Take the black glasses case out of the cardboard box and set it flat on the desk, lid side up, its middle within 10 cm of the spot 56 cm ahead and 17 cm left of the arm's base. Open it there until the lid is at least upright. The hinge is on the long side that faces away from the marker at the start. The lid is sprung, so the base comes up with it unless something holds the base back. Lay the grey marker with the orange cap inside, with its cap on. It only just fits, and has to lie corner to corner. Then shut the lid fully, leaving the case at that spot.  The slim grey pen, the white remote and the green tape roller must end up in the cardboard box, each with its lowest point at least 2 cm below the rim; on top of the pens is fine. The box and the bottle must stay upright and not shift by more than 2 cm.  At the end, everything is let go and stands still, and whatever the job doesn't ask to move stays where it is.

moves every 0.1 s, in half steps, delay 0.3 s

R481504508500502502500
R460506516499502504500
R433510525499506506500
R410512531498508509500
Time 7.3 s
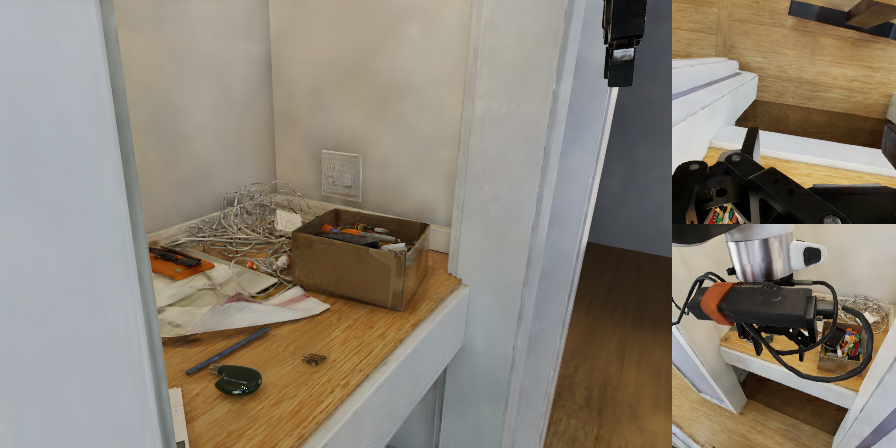C520 R581503381513599502456508411088e634433277

R405510534498508509500
R399508539498508509500
R398508542498510509500
R396506542496510511500
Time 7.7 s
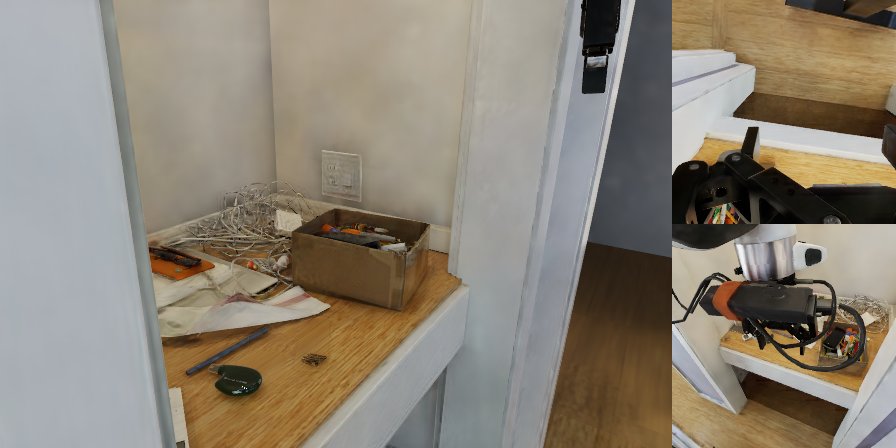C520 R574506383510599502455507411088e631431280

R394506542496510511500
R392506543498510511500
R392508543498510511500
R392508543498510511500
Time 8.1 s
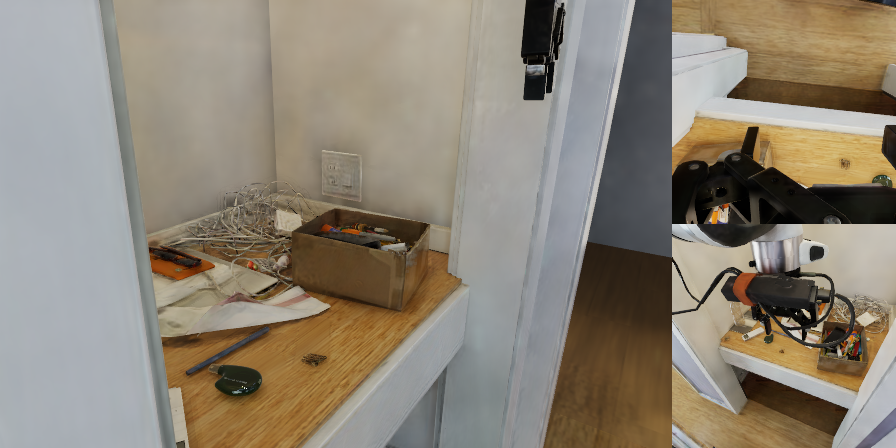C520 R561508388506600501452504413088e624428288

R392508543498510511500
R394508542498510509500
R394508542498510509500
R392508543498510511500
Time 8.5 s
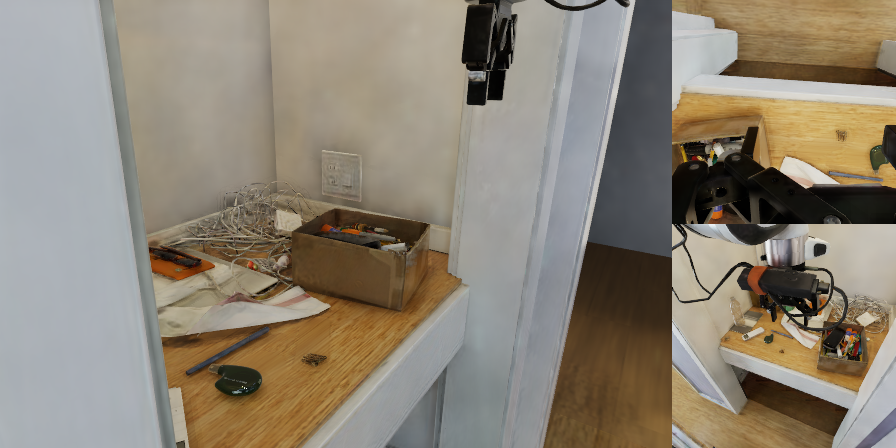C520 R547510393501600500448501414088e616427296

R396506542498510511500
R419504534498508509500
R430502529497508507500
R438500526499508506500
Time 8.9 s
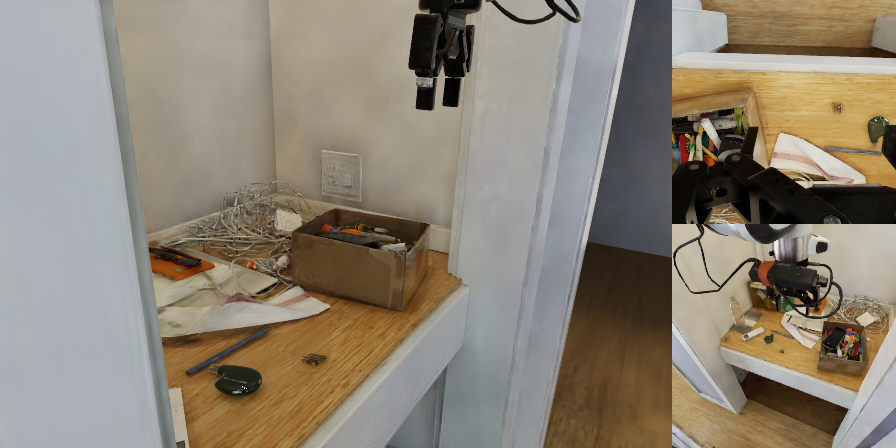C520 R533512398496600500445498416088e607427303

R441498523499508506500
R445496521499506506500
R450496517499506506500
R456496514499504506500
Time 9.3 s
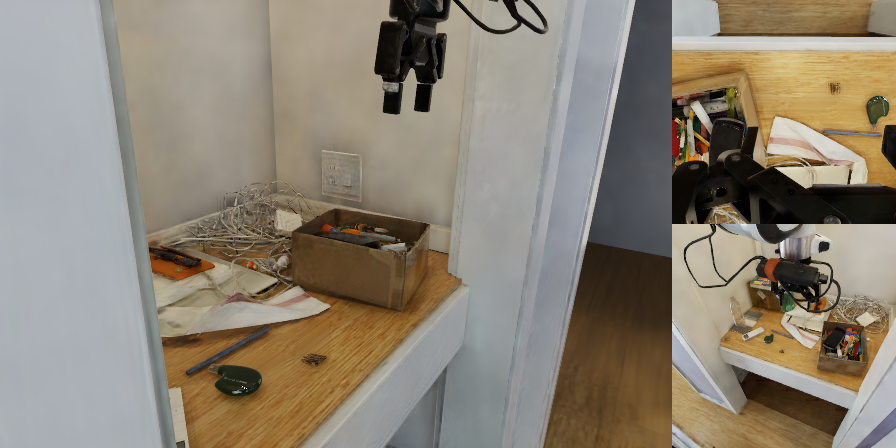C520 R525514402494600499443496418088e601427308

R462496513499504506500
R463496511499504506500
R463496511499504504500
R463496511499504504500
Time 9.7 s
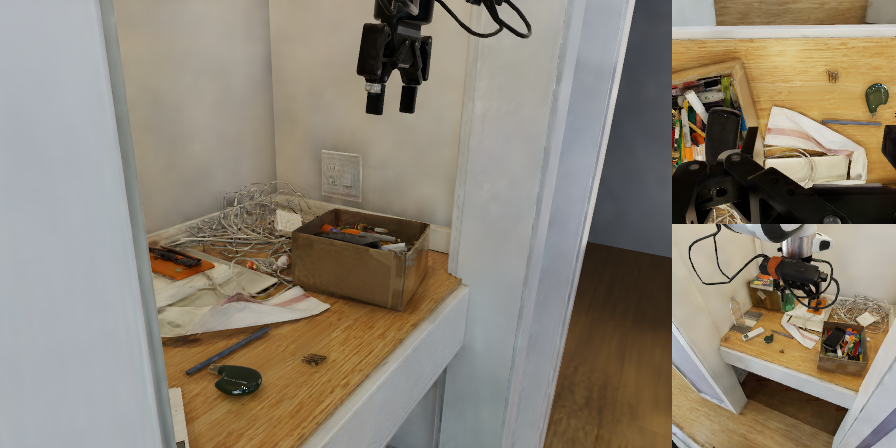C520 R520515404492600499442495418088e598428310

R469496508
R474496505
R478494504
R480494504
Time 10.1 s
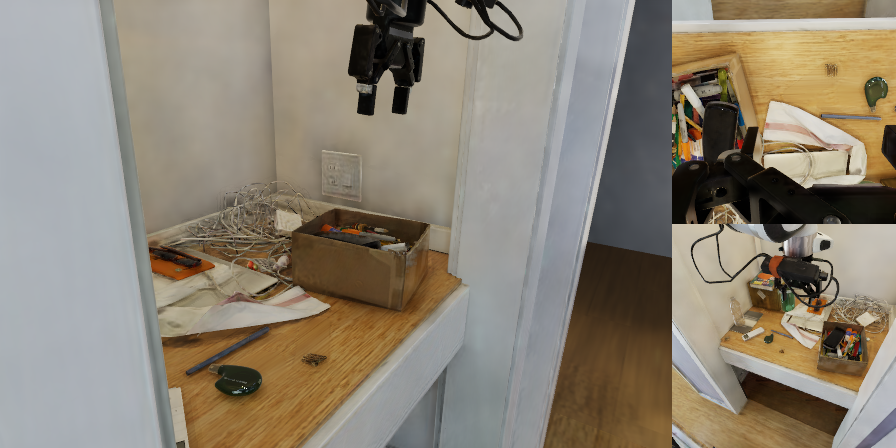C520 R517515405491600499442494419088e596429312

R482492501
R482492501
R484494503
R490498502
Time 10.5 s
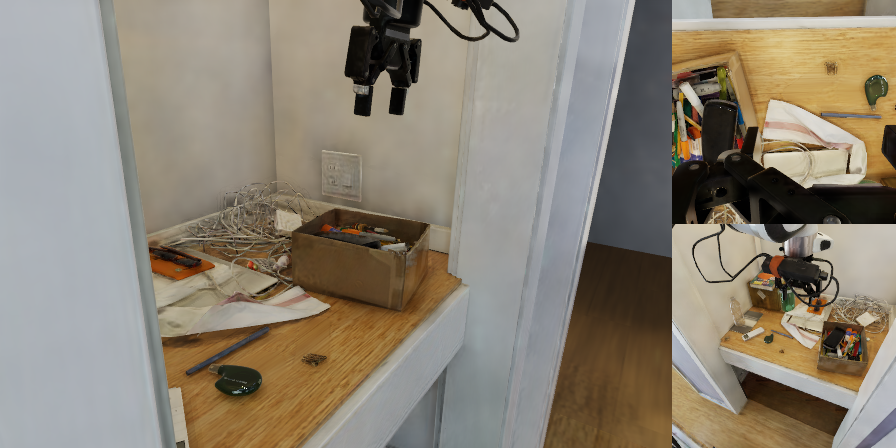C520 R516515405491600499442494419088e595429312

R494500501
hold
hold
hold
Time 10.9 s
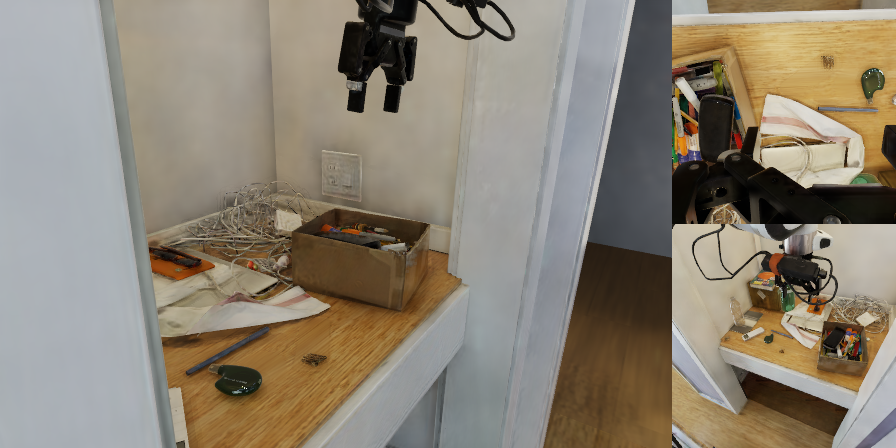C520 R514514406490599499441493420088e595429313

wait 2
R500512512500502500490
R497526527502504498490
R493544550502506498492
R493560569501506496500
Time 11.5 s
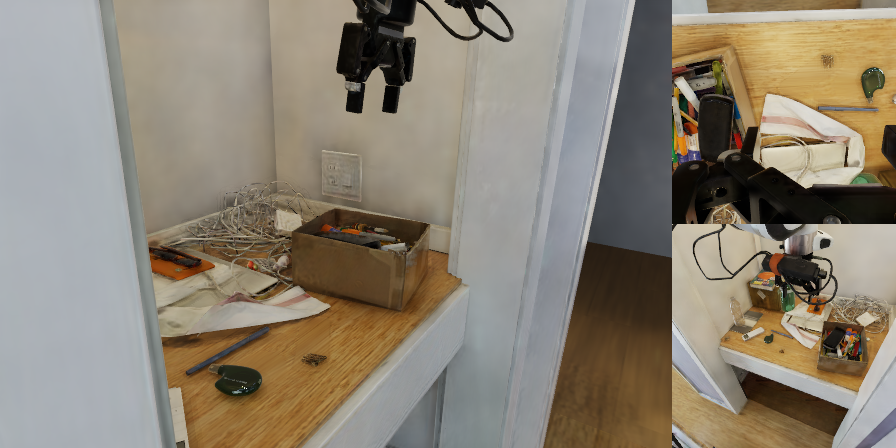C520 R514515406490599499441493420087e594429313

R493562572501506496500
R492564579499506496500
R491564581499506496500
R491560581501506496500
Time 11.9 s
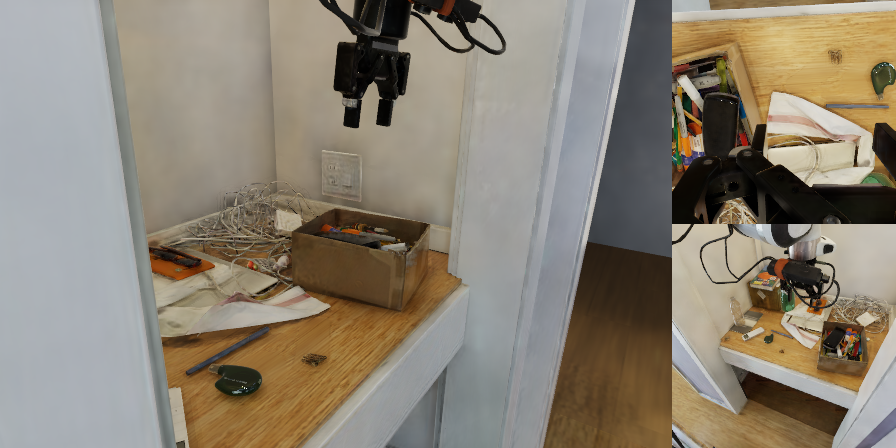C520 R513520410491600500439494421078e590431317

R489562583501506496500
R490564585501504496500
R489560583501504496500
R490562585501504496500
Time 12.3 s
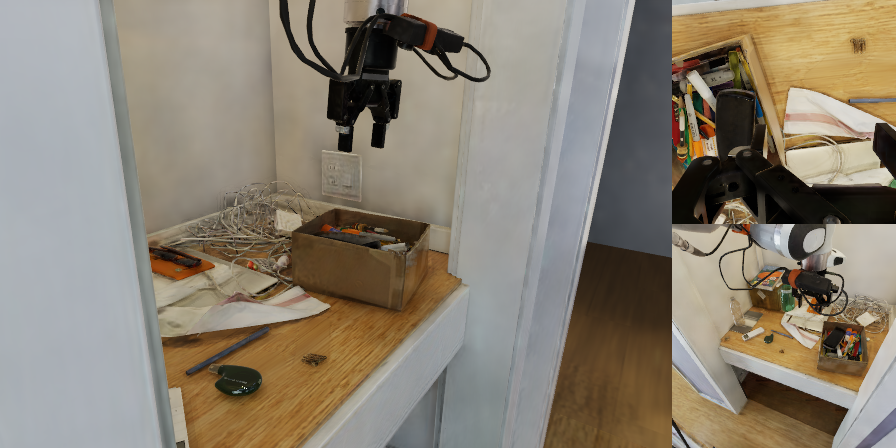C520 R511530420493600499435495424078e582436324

R488562588501506496500
R490560585501506496500
R490562587501506496500
R490562585501506496500
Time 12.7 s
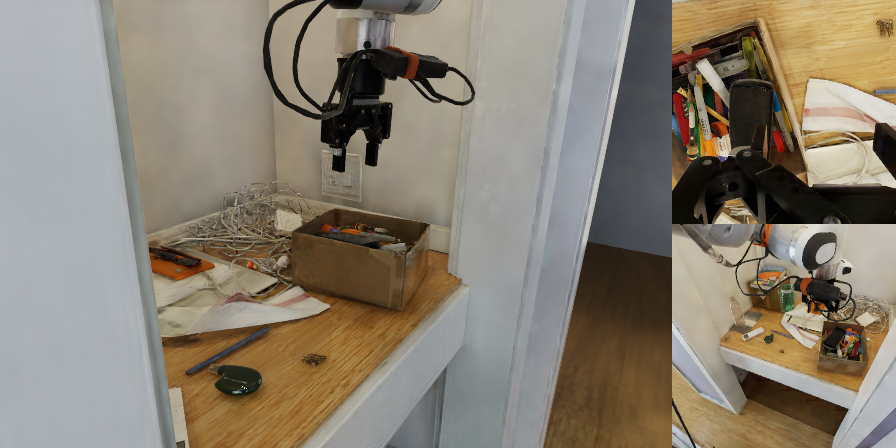C520 R509539430496600500432497427078e575443332

R491558581501506496500
R494542564
R496534554
R497526547497504496500
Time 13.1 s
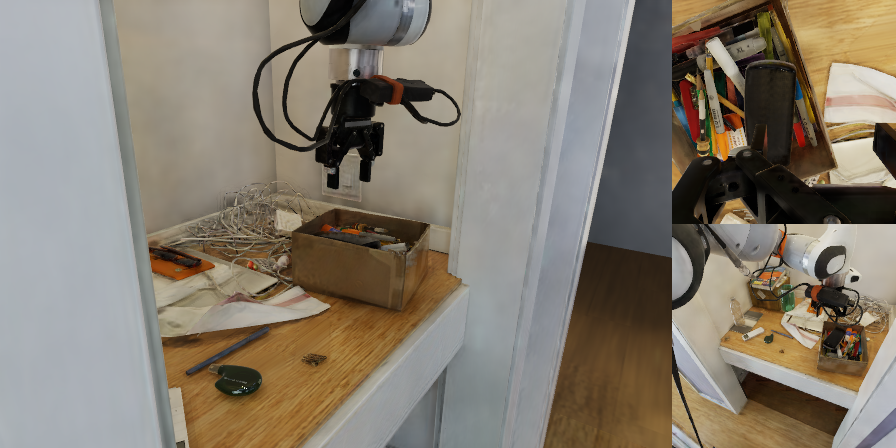C520 R508549441497600500430498429078e569451340

R500522541497504496500
R501520536497504496500
R502518532
R503514526
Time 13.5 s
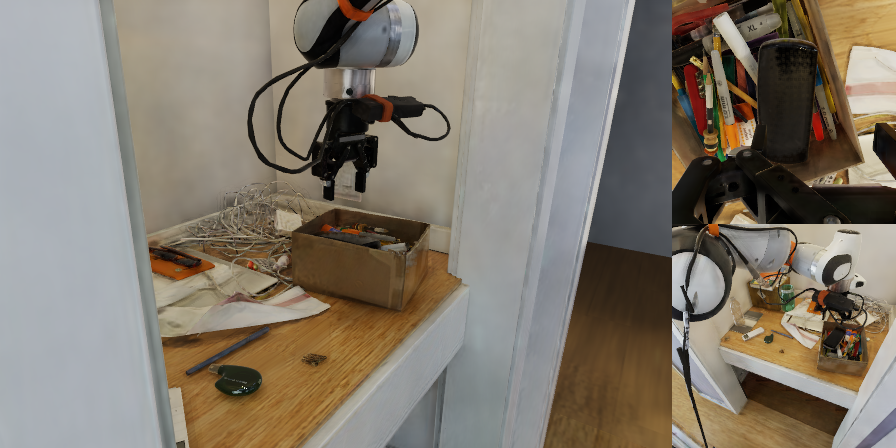C520 R506555448498600501429499430078e566459346

R504512524
R506510521497504496500
R506510521
R508508519
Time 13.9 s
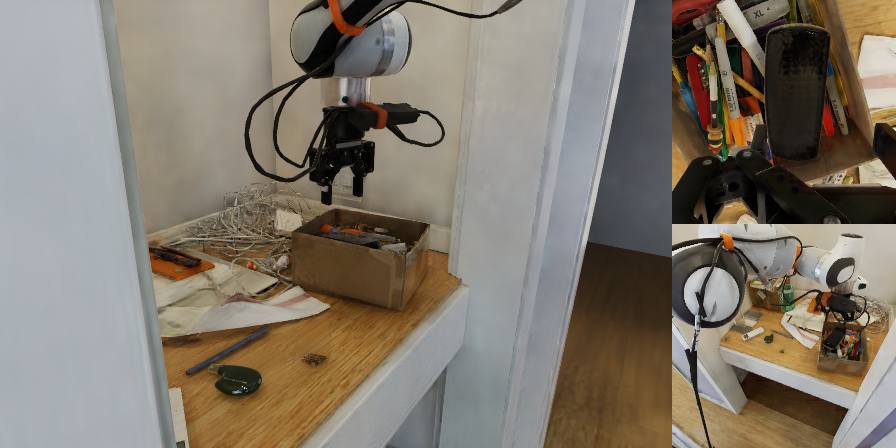C520 R505558452499600501428500431078e564464349

R509504515
R510500510
R509498506
R511496506
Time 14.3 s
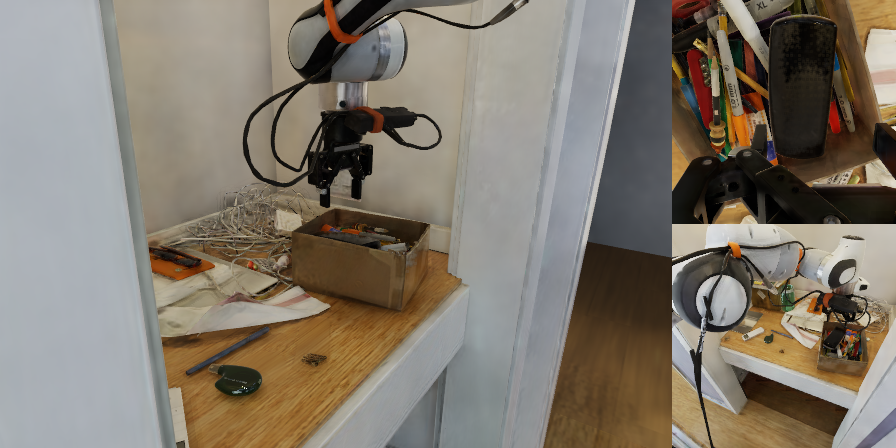C520 R504560454500600501427501431078e563467351

R509496504
R507498503
hold
hold
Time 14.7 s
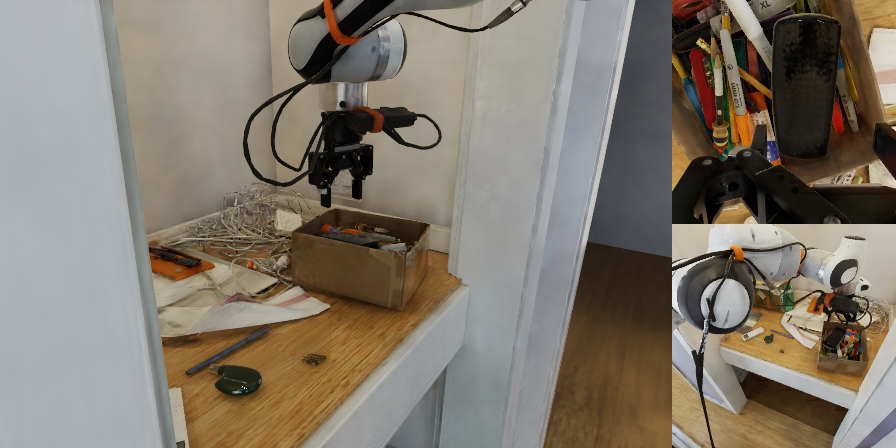C520 R505560455500600501427501432078e563469352

hold
hold
hold
hold
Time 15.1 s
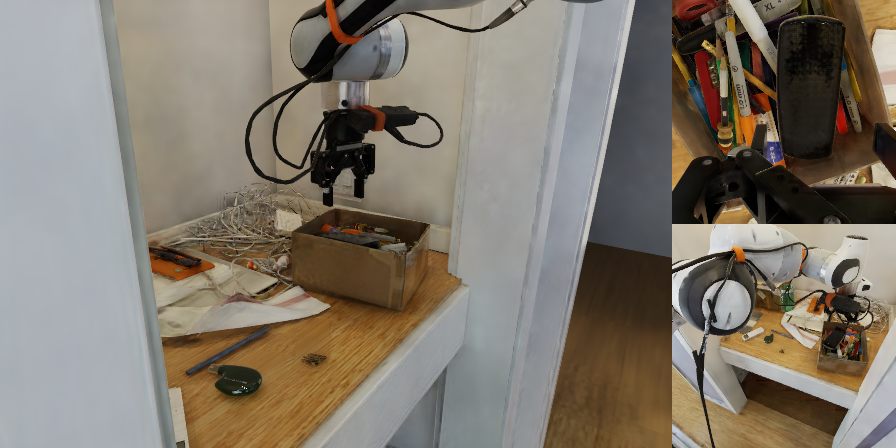C520 R506560455501600500427500432078e563469352

hold
R501522496
R503546493
R505572493
R507584495
R506582497
R506568499
R504552499
R502540502
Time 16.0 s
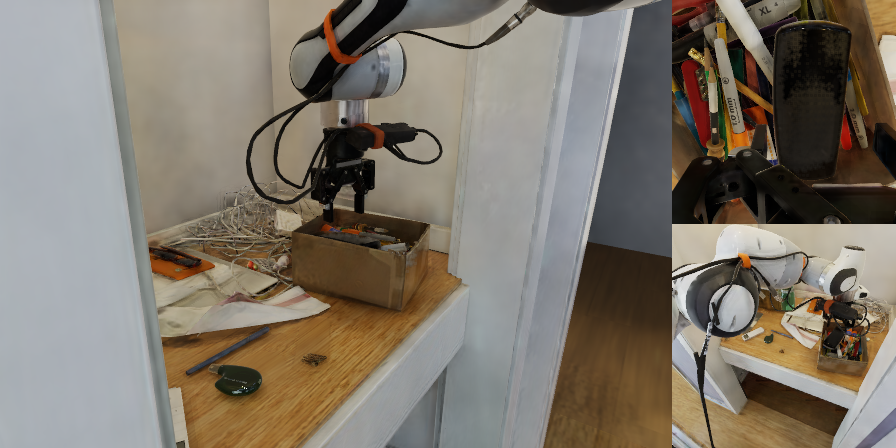C520 R506569454502600499427500432078e562472353

R500530502
R500524502
R500522502
R502522502
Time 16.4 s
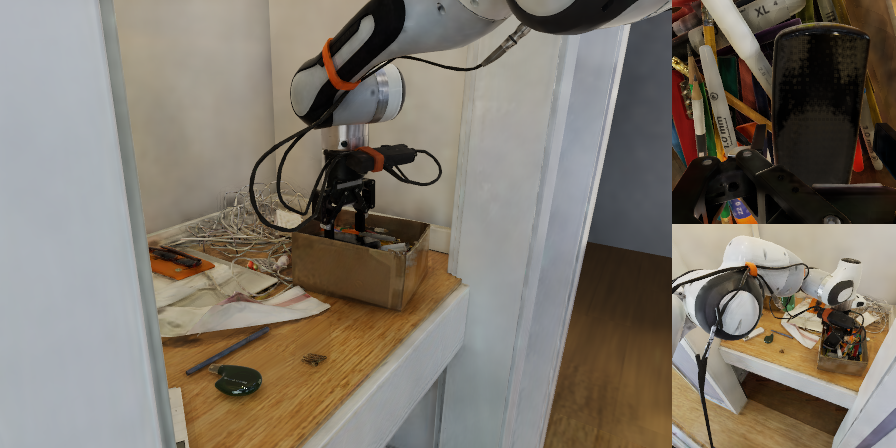C520 R507577453502600499426501432078e561475354

R503522504
R503524504
R503518504
R503512504
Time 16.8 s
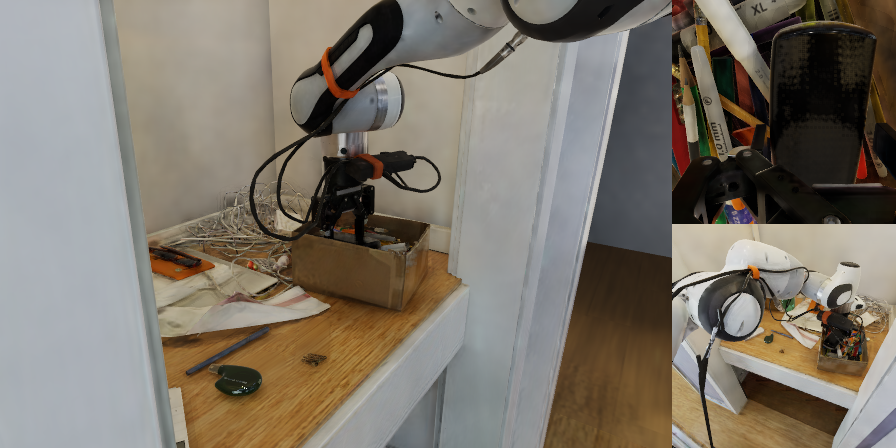C520 R506580453502600499426501432078e561476355

R502508502
R500504502503496504500
hold
R504500497500498502460
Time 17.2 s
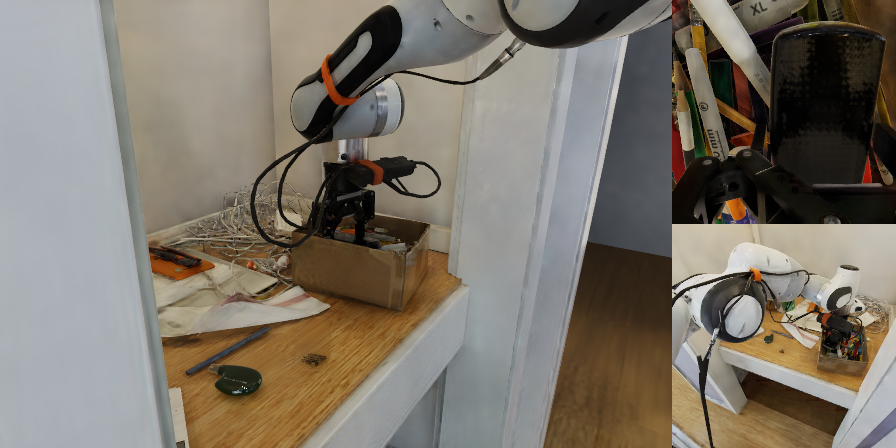C520 R507582454502600499426501432078e561477355

R504498497500498502460
R503496495500498502460
R501494496500500500460
R501494494498500500460
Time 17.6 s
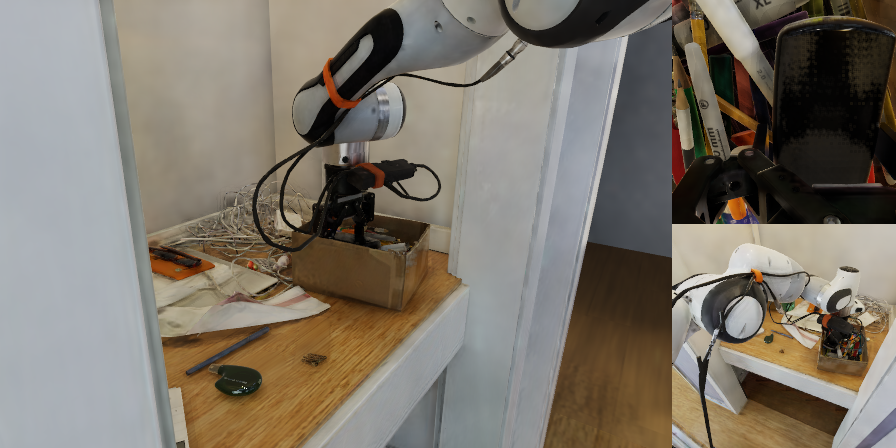C520 R506584454501600500427501432071e561477355

R501494496500500500460
R502496498500500500460
R502496500
hold
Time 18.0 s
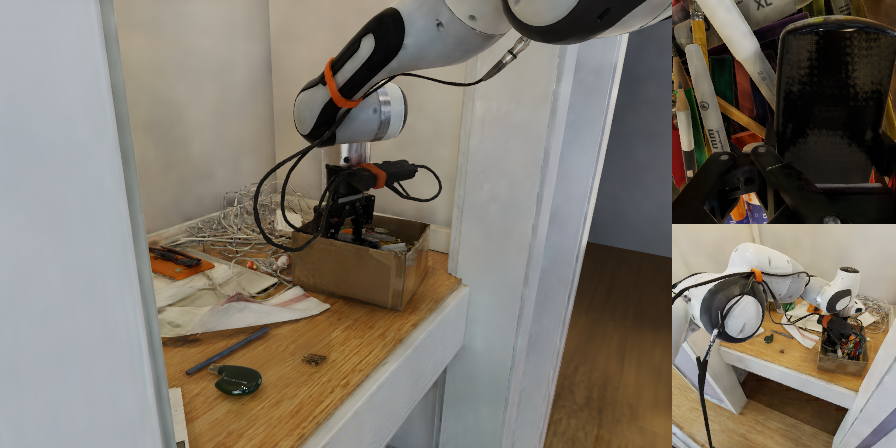C520 R507583454500600500427500431064e561476355

hold
hold
hold
hold
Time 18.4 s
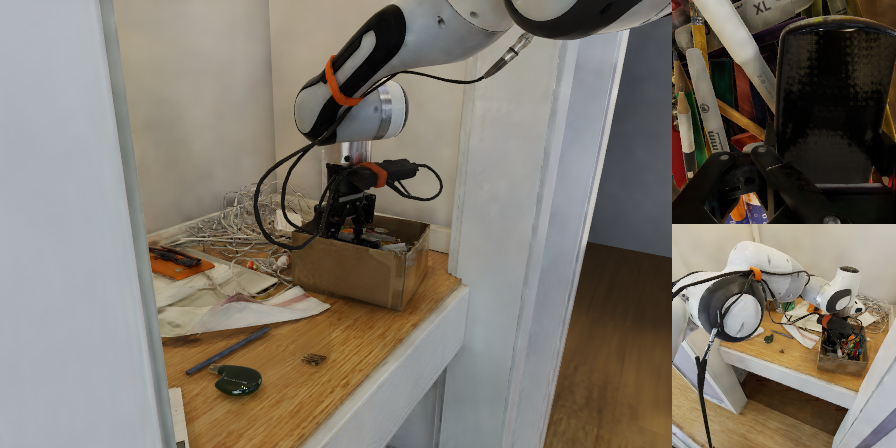C520 R507583454500600500427500431064e562475355

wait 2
R498472500
R500444500
R497410484500490500490
R495386464500482498490
R495406432497468496490
R495434407499456496490
R496468391499450496490
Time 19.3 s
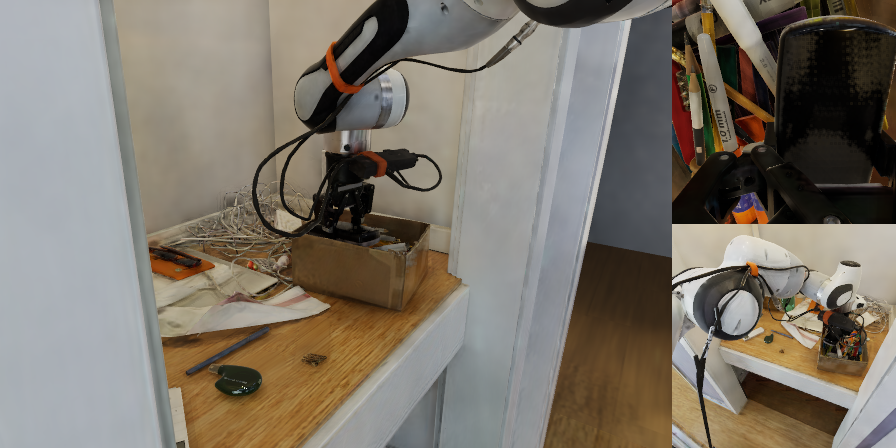C520 R505576454498600502429500430064e562472353

R497492387501446496490
R498502391504446497490
R500502394504446497490
R501500398504446499490
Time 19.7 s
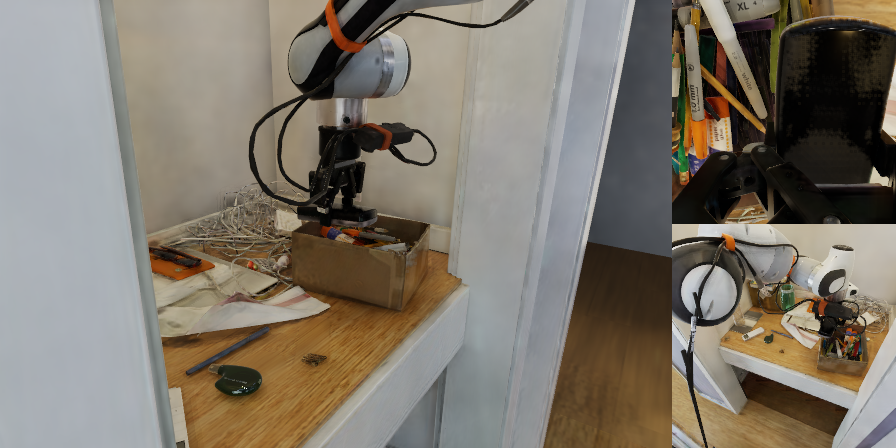C520 R502565444496600501445498416064e565461347

R500498402504446499490
R500502404504444499490
R499504407504444501490
R497510407504446501490
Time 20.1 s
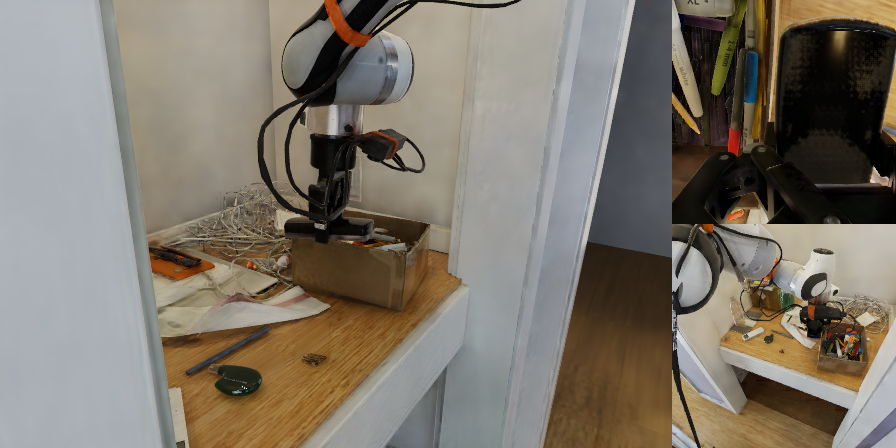C520 R499567428495600500470498405064e567453340

R495514409504446501490
R501508439506462499490
R501512441506462499490
R499516439504458501490
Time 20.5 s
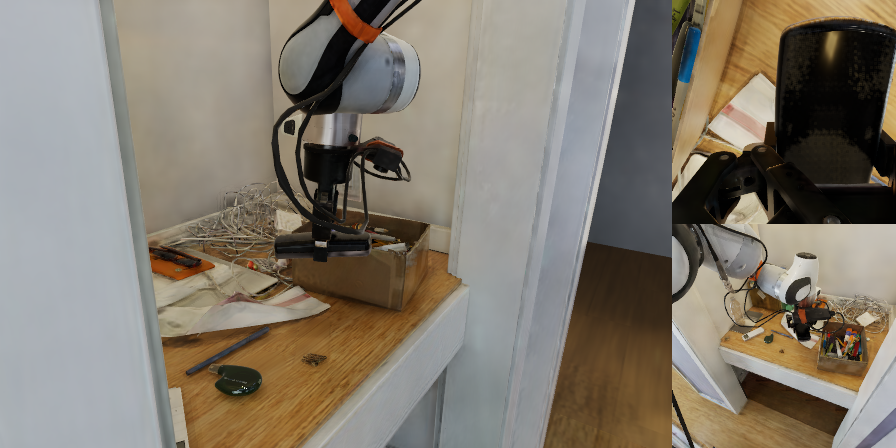C520 R496569413493600498498498400064e570447335

R500512455504466501490
R496518448504464501490
R493522442504460501490
R493516454502468500490
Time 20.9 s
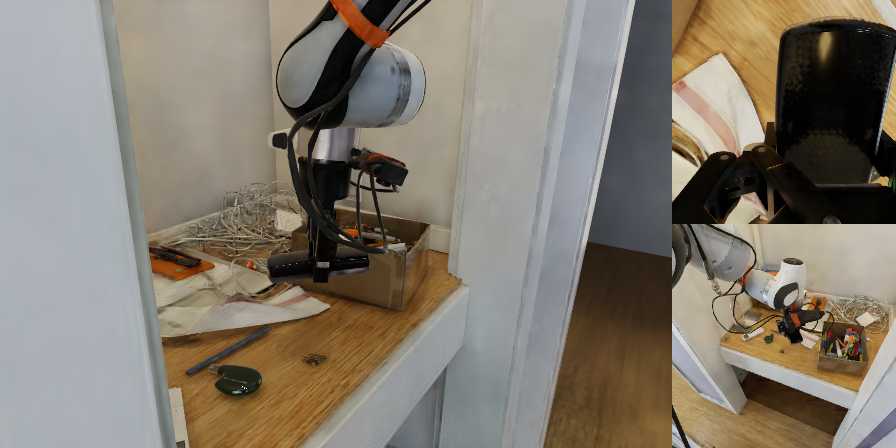C520 R495572402492600497519498402064e571445332

R492522449502466502490
R490526447502462502490
R494522458502468502490
R493526450502464502490
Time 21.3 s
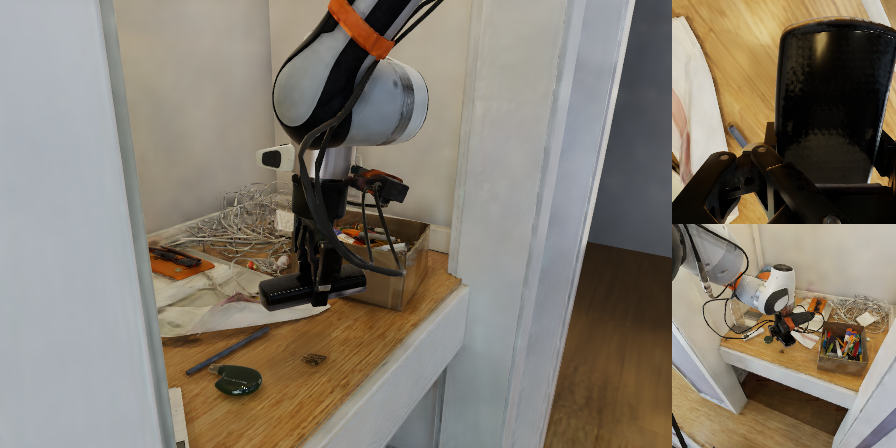C520 R493576392491600495537499407064e571444331

R490530447502460502490
R490526459502466502490
R489532453502464502490
R486536450502460502490
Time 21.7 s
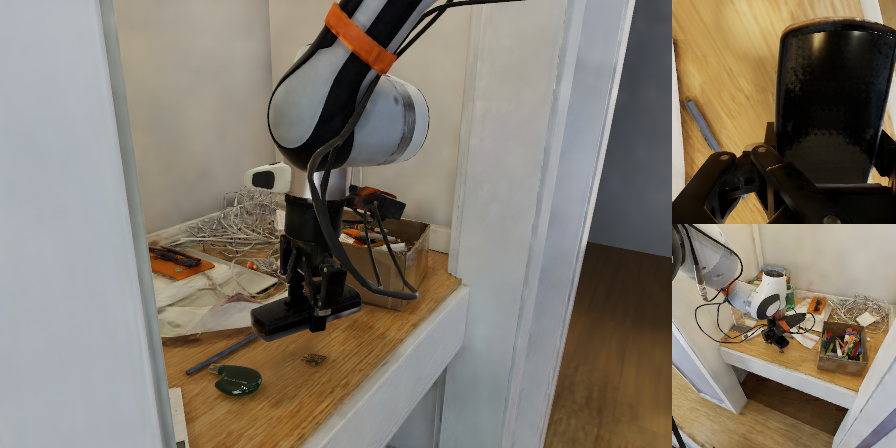C520 R492580382491599493553499416064e571444330

R487534462502468502490
R484546460500468502490
R483554464500468502490
R484554470500470502490
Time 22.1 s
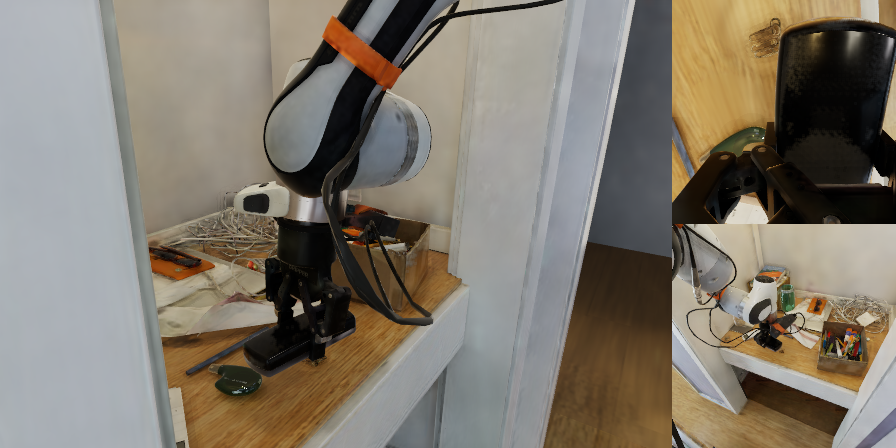C520 R490585372492599491569499427064e570444329

R485558486500480500490
R488558500500488500490
R488546512502494500490
R487542517
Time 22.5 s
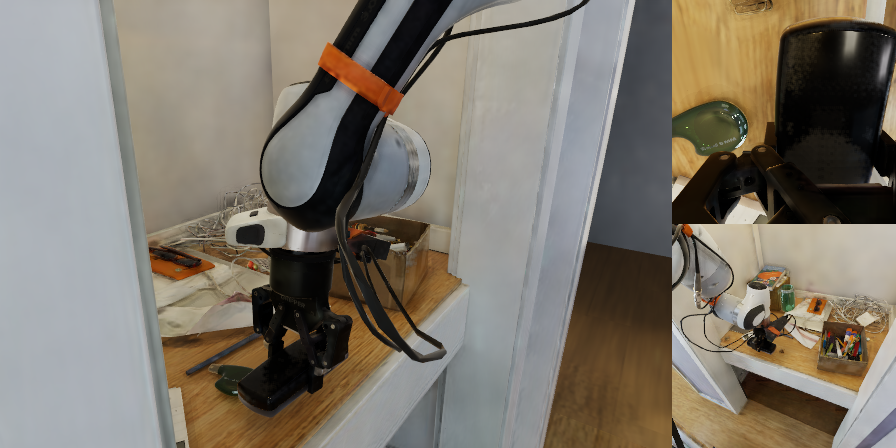C520 R489591364492599489579500439064e567445330

R485538519
R483534519
R484528521
R484520521
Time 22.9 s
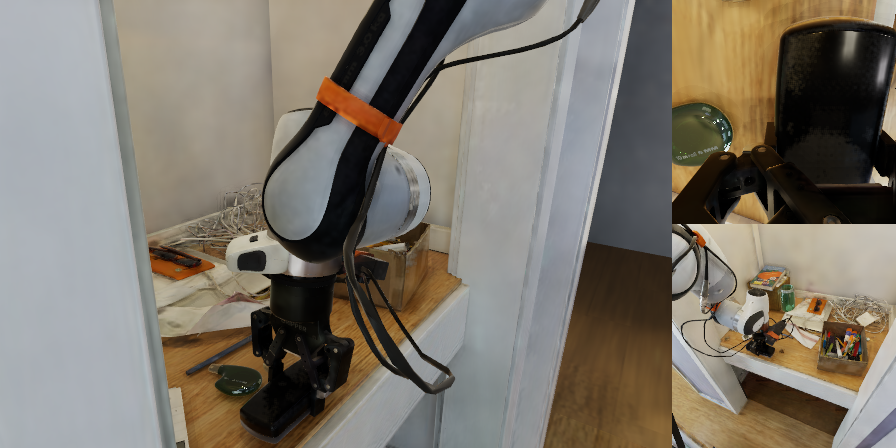C520 R490597362493599489581499442064e565448332

R484516523
R484512523
R484510523
R484510523502500502514
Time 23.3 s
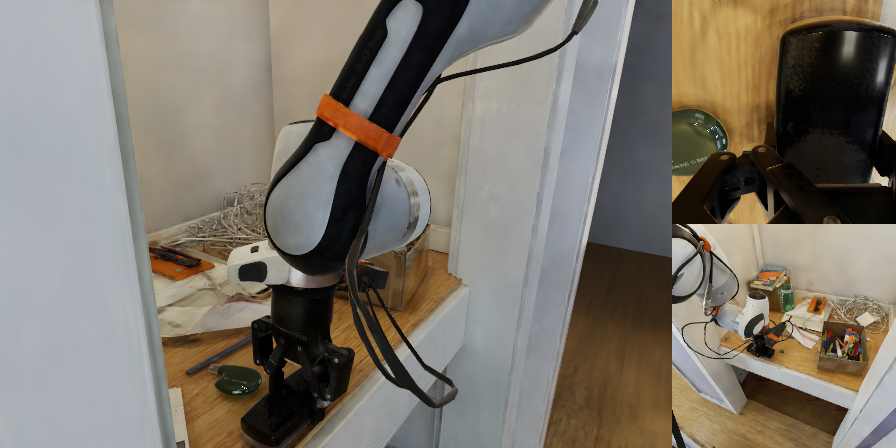C520 R490599362493599489581499442064e564450333

R484510523502500500514
R487512519502500500514
R492510514500500500509
R497508507
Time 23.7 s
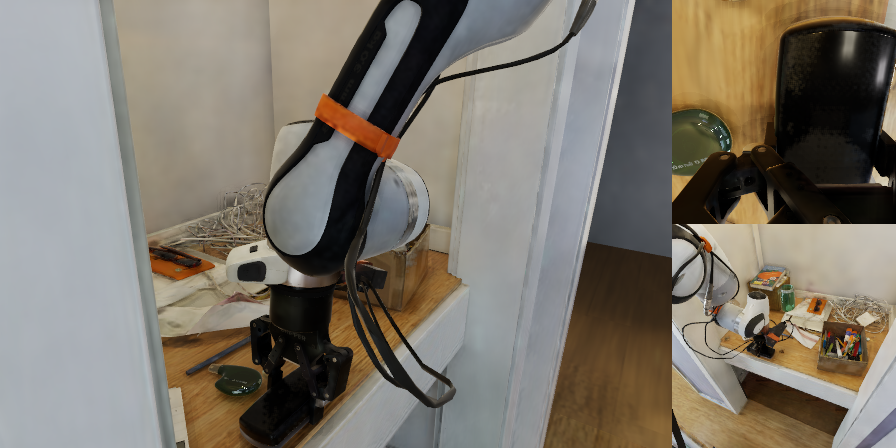C520 R489599363492599489582500442066e564450333

R500504502
hold
R501496496
R501496496
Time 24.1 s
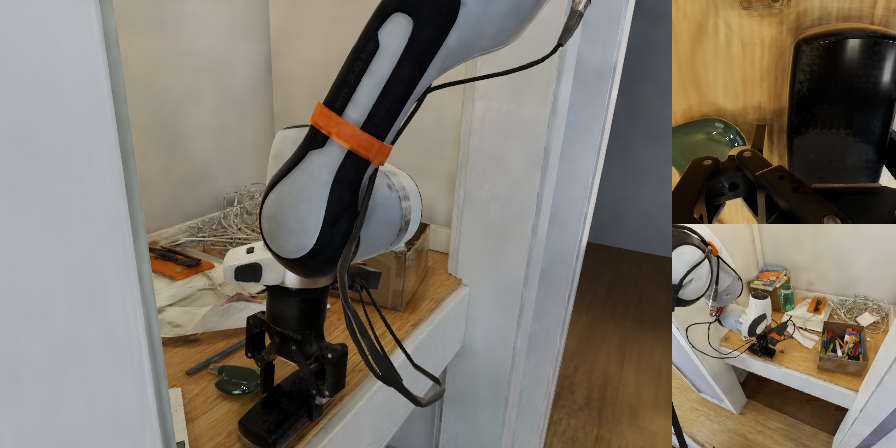C520 R488601365492599490582500442078e563452335

R501496496
R501496496
R503482495512500490500
R504470497523500481500
R503470495521502484500
R500470492514502489500
R505478495507502495500
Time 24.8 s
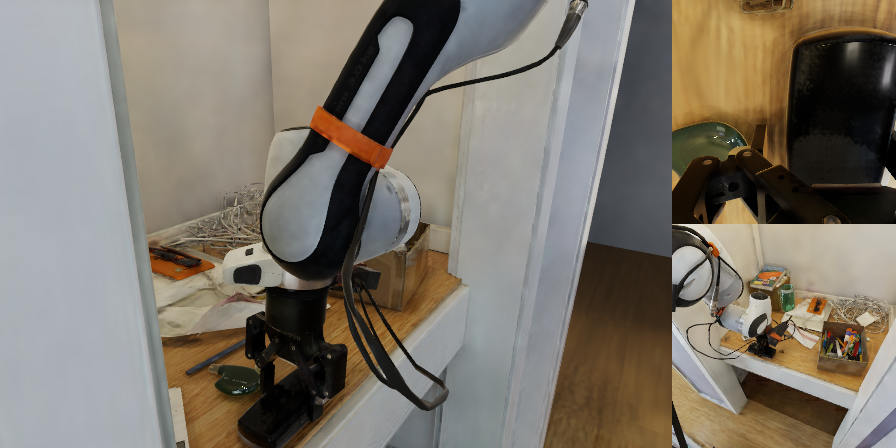C520 R488601366494599492582500442078e562452334

R513486506503502495500
R516490509
R515490505
R510490500
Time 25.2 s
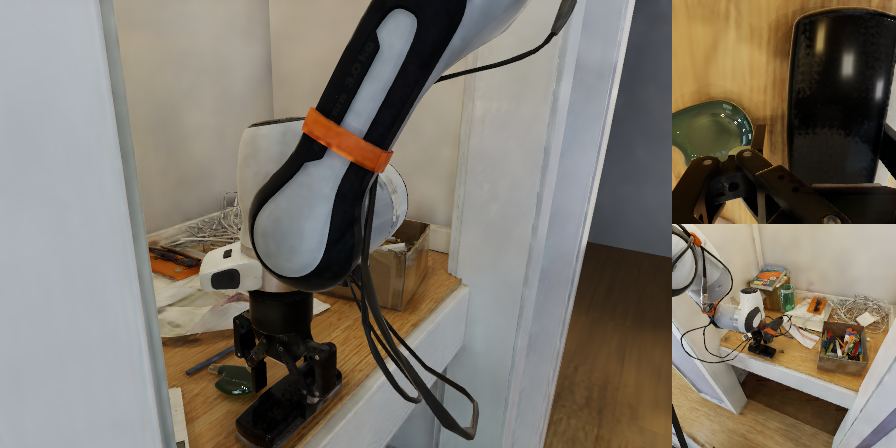C520 R486599364498600499582501443078e560451329

R505492495
R502494491
R503498493
R503500495
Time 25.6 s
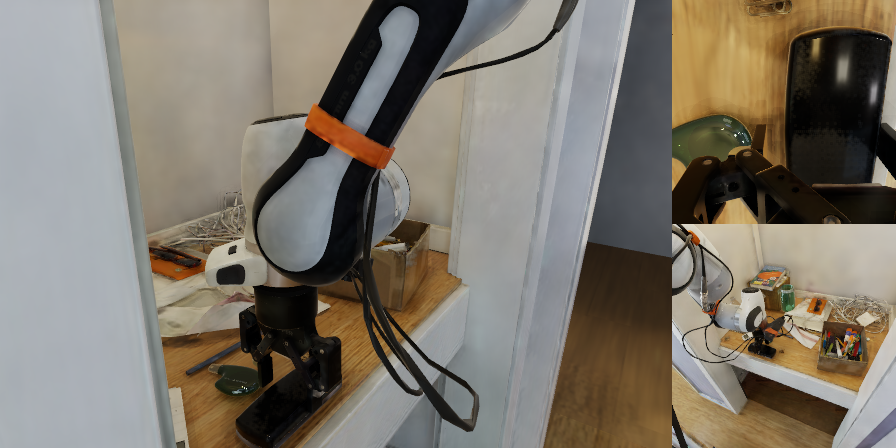C520 R488598366500600500581500442078e560450328

R504502499
hold
hold
hold
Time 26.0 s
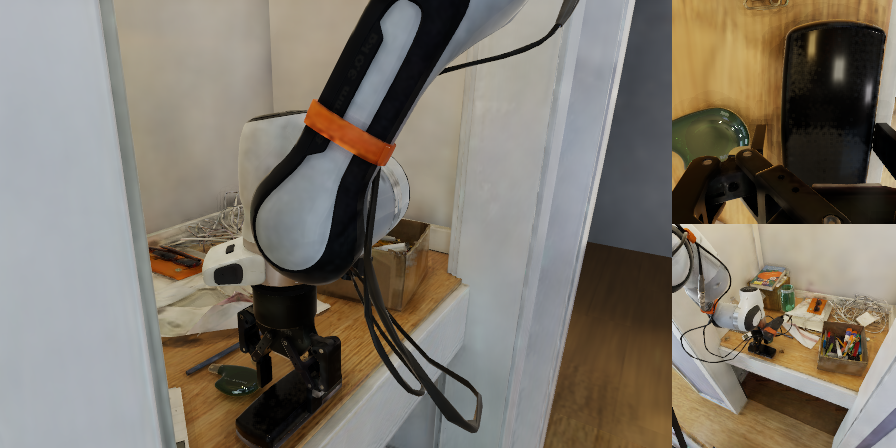C520 R488597365500600500581500442078e560449328

hold
hold
R498500500500500502460
R498500500500500502460
R498500500500500502460
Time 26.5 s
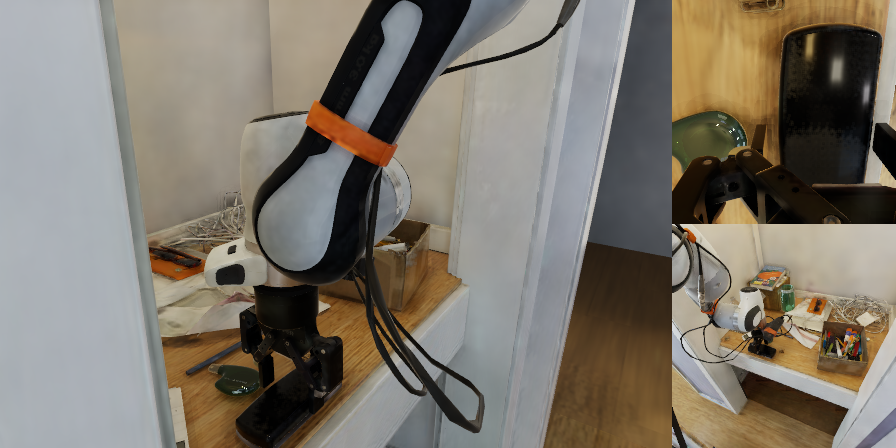C520 R488597365501600500581499442078e560449328

R498500500500500502460
R498502500500500502460
R498502500500500502460
R498502500500500502460
